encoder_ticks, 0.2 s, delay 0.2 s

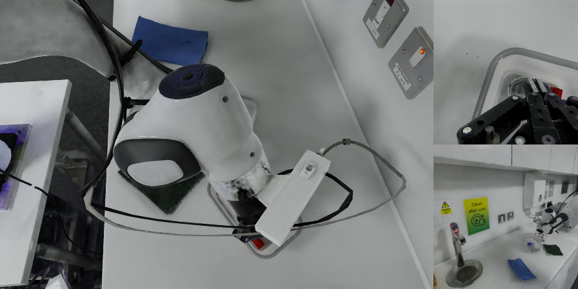R joints -2 31 -18 -106 -12 162 -143, 704 -256 27, 36 -34 -87, -67 -75 2, 4. Camera 598 -340 555, 3 45 -89, 100 -7 0
2024,2400,1845,840,1910,3891,419,4

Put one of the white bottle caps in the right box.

2012,2398,1860,826,1916,3914,407,2
